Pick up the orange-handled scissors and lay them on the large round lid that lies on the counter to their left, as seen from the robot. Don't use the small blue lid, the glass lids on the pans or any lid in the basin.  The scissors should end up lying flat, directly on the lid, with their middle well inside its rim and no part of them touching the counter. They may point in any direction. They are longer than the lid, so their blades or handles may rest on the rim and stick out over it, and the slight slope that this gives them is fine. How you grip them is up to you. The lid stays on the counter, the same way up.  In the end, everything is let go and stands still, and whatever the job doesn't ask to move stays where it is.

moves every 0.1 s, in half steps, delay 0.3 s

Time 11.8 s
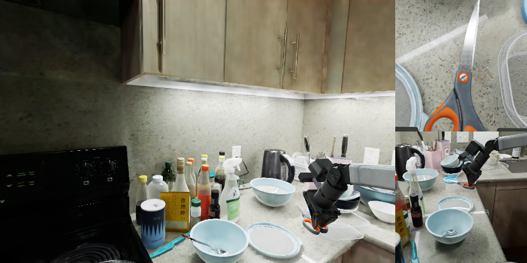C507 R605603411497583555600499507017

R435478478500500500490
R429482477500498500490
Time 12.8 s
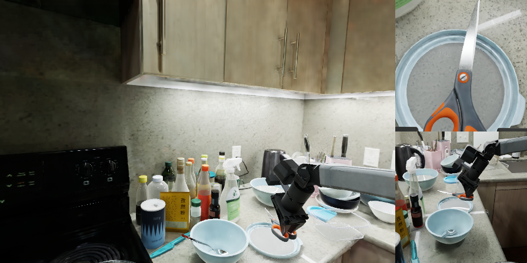C507 R574603400491585551598499519017

R499536506
R495526513505504503490
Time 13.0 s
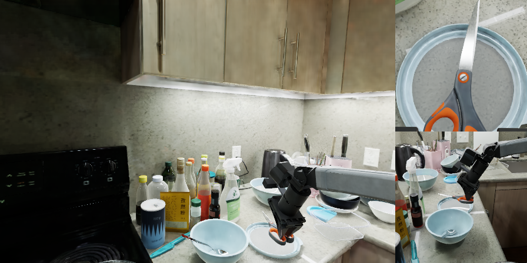C507 R572605399491586550598499520017

R492518521509504505490
R492518521509504505490
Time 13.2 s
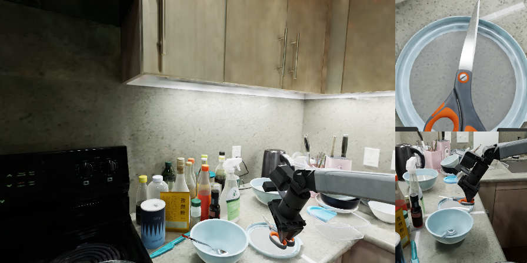C507 R572608398492587548598498520017

R494520520509502505490
R495520518508502502490
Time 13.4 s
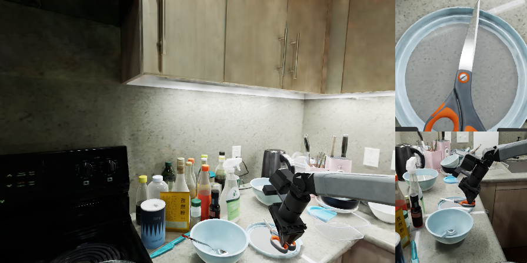C507 R573610397492588547598498520017

R495516518508502502490
R493506519510502503490
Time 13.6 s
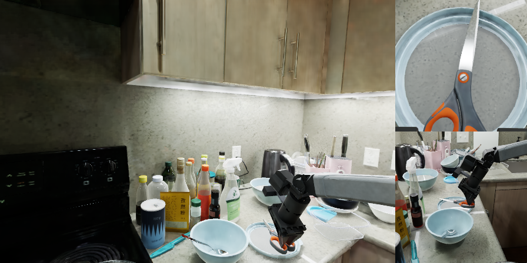C507 R572611398492588548598498519017

R494506520509502505490
R496504516507502504490
